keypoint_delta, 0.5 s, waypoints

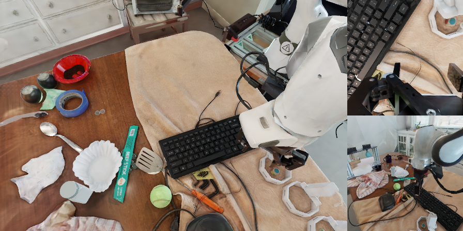R 223 474 136, 6 100 -4, 80 -8 -59, 68. Camera 638, 1 88 47, 100 -1 0

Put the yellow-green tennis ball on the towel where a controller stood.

R413524459502499526486502479
